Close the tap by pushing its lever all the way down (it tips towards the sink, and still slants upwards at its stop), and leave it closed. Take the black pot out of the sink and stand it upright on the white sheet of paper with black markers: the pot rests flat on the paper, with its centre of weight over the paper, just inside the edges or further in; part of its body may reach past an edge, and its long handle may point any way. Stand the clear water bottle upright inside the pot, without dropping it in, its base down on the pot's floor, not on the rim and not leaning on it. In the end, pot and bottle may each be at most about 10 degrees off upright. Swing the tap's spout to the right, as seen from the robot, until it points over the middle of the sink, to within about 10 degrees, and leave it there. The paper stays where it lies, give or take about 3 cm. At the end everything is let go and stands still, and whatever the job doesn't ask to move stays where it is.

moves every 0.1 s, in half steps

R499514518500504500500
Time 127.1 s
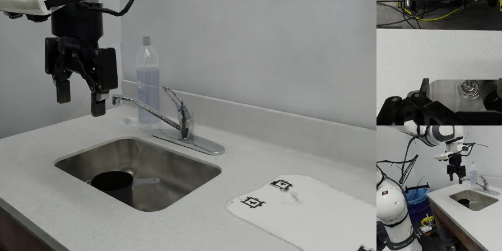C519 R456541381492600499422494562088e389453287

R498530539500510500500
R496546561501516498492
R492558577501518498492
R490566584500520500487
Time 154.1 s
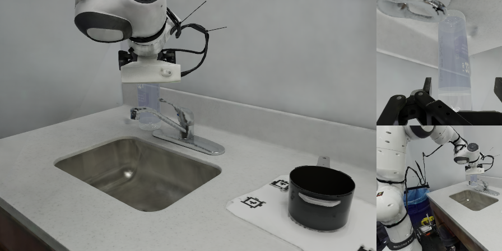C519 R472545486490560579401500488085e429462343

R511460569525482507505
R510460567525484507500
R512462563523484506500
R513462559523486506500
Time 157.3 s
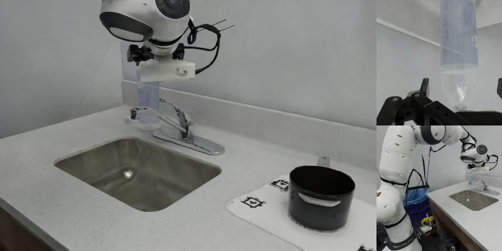C519 R474538497479547586403500476088e437468347

hold
hold
hold
hold
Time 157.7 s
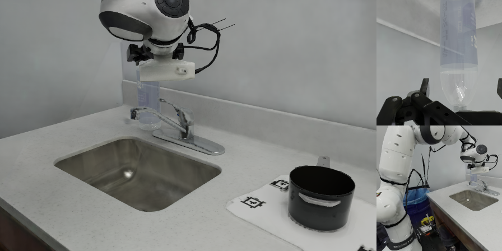C519 R474538497479547586403500476088e437468347

R493512519
R487524536
R479536557
R478548575
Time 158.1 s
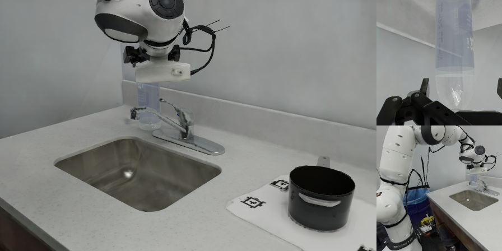C519 R470541499479549585403500476088e436469349

R485552595
R493554608
R501550606
R508546597506502502500
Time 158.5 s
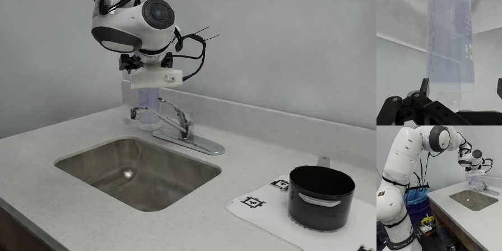C519 R465547509479550584403500476088e437476357

R512540588506504502500
R515528568506504502460
R514518551506502502460
R511512536506502502460
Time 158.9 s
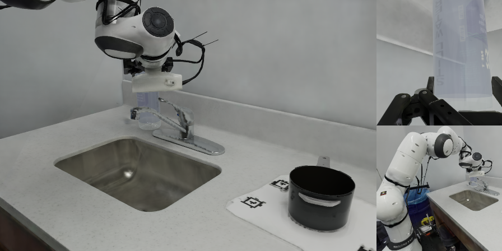C519 R466550516480549585403500477071e438482362

R509510527504500501460
R509512523504500501460
R509512523504500501460
R509512521502500501460
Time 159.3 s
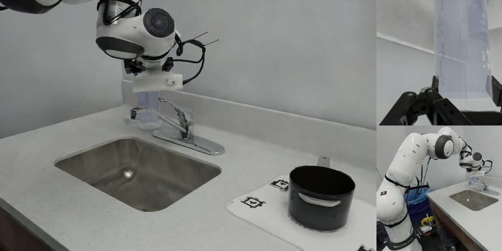C519 R466550518480548585403500477064e438483363

R508514517502500501460
R505514512
R506514508
R507514506
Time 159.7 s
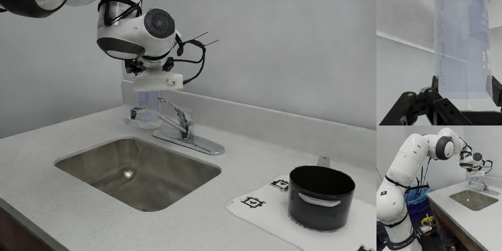C519 R466550519480547586403500477065e438484364

R505514505
R505492503
R505472503
R508446500
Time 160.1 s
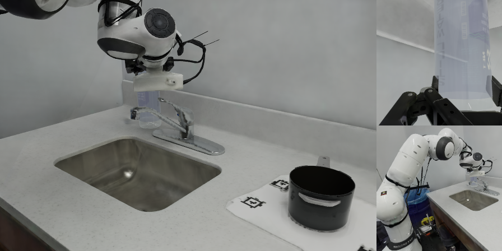C519 R467550519480548585403500477065e438484364

R513422497
R519398490
R522376487
R514380487505498503490
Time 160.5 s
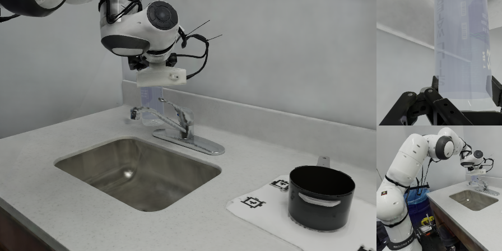C519 R470546519481550585403501478065e438484364

R505392489505498503490
R496412491505498503490
R492428492
R492436492
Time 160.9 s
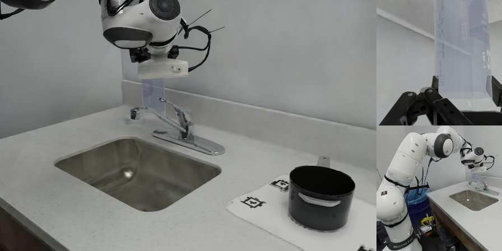C519 R470542519481549585403500478065e437482363

R494436490
R496440491
R498452491
R498472491
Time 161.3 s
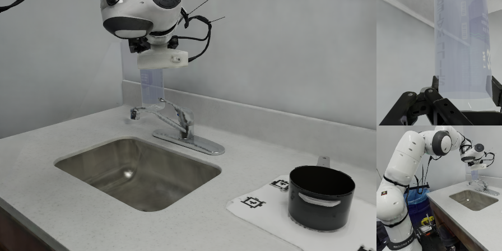C519 R470534518480547586403500477064e437479361

R498496493
R498512493
R499518496
R501512498
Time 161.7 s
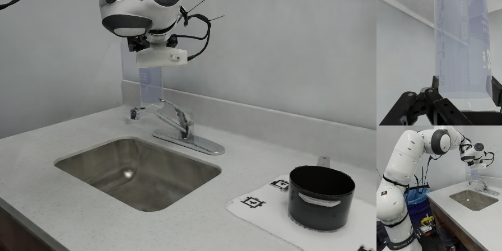C519 R469534517479548585403499477064e436478360

hold
R503494503
R503492503
R503494503
R503494505
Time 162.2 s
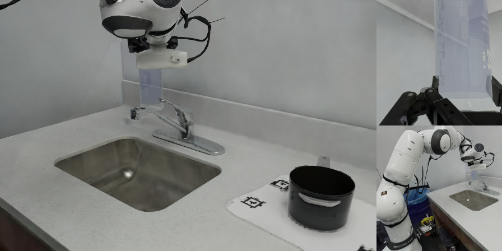C519 R470535517479548585403499477064e436478360

R501494504
R501494504
R501496504
R501496504
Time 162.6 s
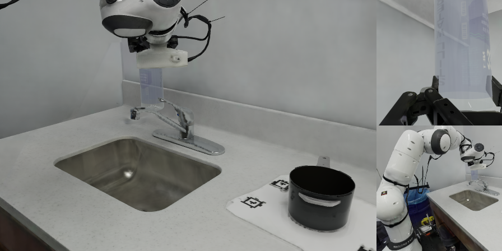C519 R470534517479548585403500477064e436478360

R501498504
R499498504
hold
hold
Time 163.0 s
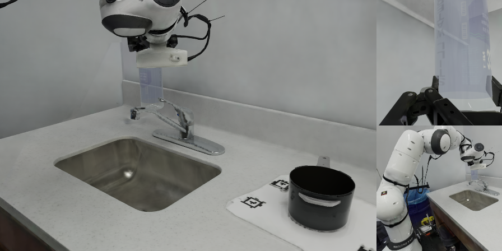C519 R469534517479547586403500477064e436478360

R501502502
R503502503
R514486487500504500490
R524468473500506500490
R534450455500508500490
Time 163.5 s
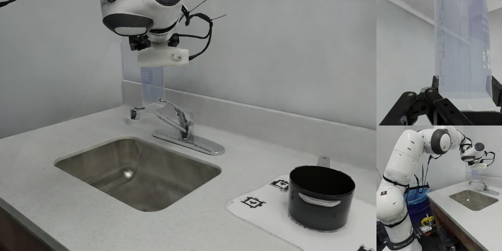C519 R472532517481547586402500478064e436477359

R538434442498510499490
R535430429498510499490
R529434421496510501490
R526438416493510502490
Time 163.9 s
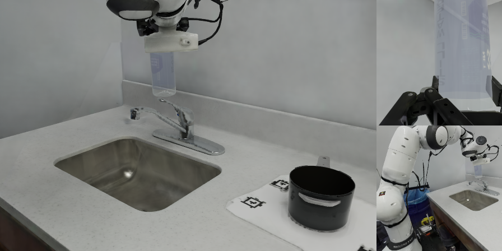C519 R480520511486544589401503483064e435472354

R525444413493510504490
R525446411490510506490
R528448410490510506490
R530454407490510506490
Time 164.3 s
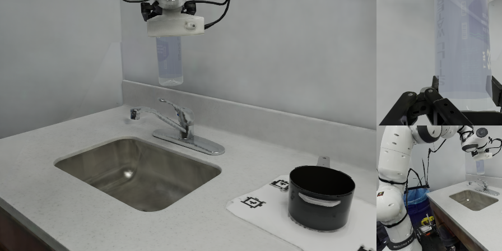C519 R485510502491544589401503489064e433466347

R535458404492512506490
R538468400492512506490
R541476397492514506490
R544486396492514506490
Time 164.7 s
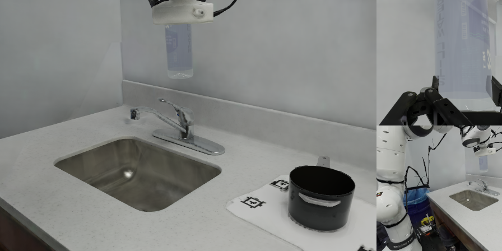C519 R493504491497545589400503495064e430461340

R544492394492514506490
R545498392494514507490
R545502392494514507490
R545504392494514507490
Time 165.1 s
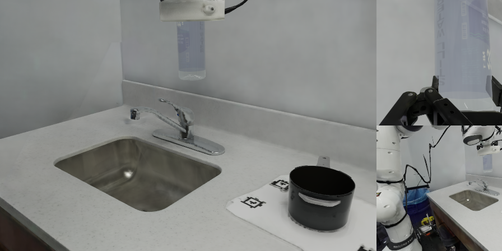C519 R502503479504546589400501504064e427457334

R544506394495512505490
R544506396497512503490
R544508396497512503490
R544510396497512503490
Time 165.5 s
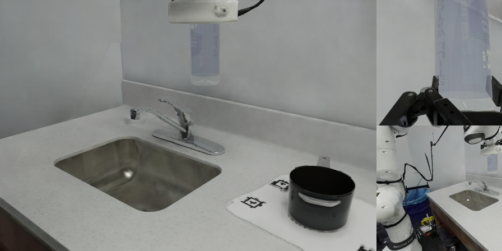C519 R511504467511546588401501511064e424455330

R543512398497512503490
R541514397499512502490
R541516399499512502490
R540518401499512502490
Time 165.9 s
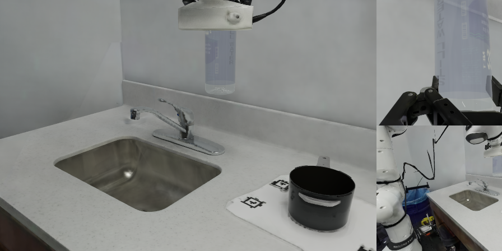C519 R519507455517547587402501519064e423454326

R542518401499512502490
R542518403499512502490
R542518403499512502490
R542518403499512502490
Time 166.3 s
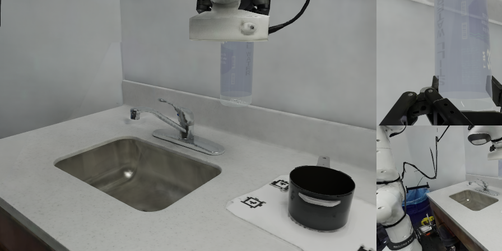C519 R528510443524547585404501526064e422453324

R541518405499512502490
R543518406501512502490
R543516406501512502490
R543516408501512502490
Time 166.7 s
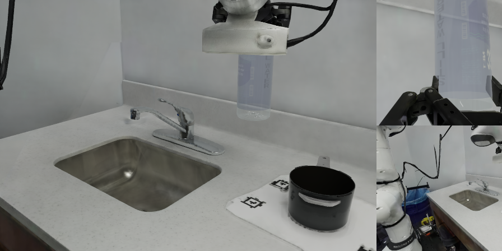C519 R536515431530547583406501534064e422453322

R541516407501512502490
R540514409501512502490
R540514409501512502490
R540514409501510502490
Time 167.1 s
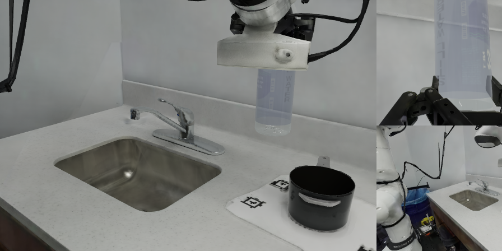C519 R545519419537548580409501541064e423453320

R542514412502510501490
R542514412504510501490
R543516414504510501490
R528510439503506503490
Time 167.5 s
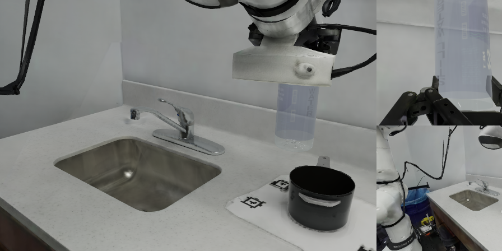C519 R552522407543548577412501548064e424453319

R527512445501504502490
R525512453503502503490
R524512455504502501490
R520510464
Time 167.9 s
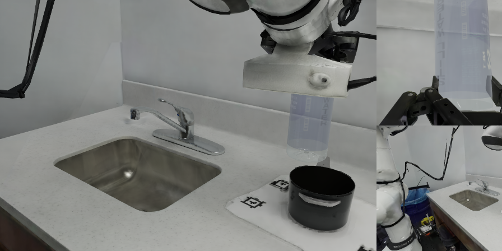C519 R556524400545548575414501551064e425453318

R517508467
R516506471501500502490
R515504473
R515504475
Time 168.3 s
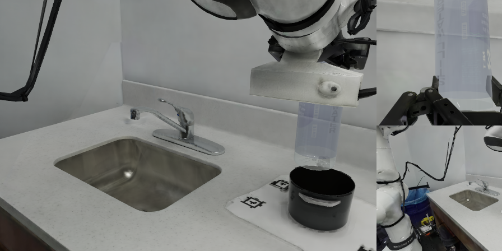C519 R559525396546548575415501552064e426453318

R514502477
R514502479
R514502479504498501490
R514502479
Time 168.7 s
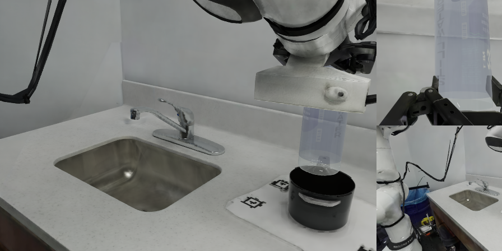C519 R560526394547548574415501553064e427453318

R512500485
R509496490
R506494493
R505492495
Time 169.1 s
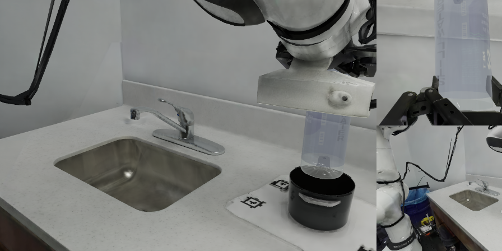C519 R561527393547548574415501553064e428453318

R505492497
R505492495
R505492495
R505494497
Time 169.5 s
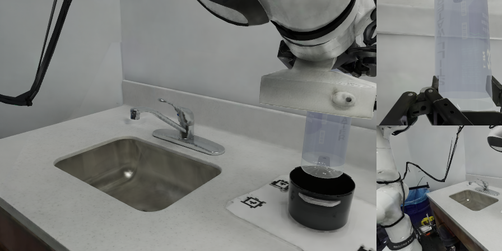C519 R561526392546547575415500552064e428453317

R504496501
R501500504
R500502506
R499502504
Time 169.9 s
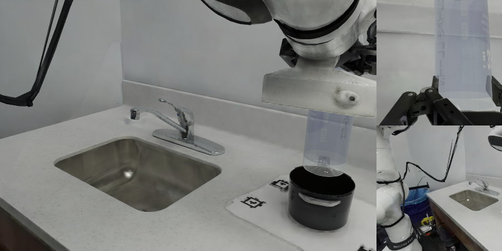C519 R561526392546547576414500552064e428453317

R499502504
hold
hold
hold
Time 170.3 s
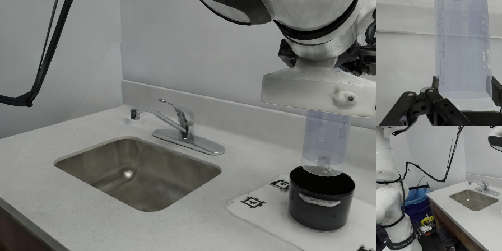C519 R561526392545547576414500551064e428454318

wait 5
R500526500
R501552498
R501580498
R501594498
R497592497
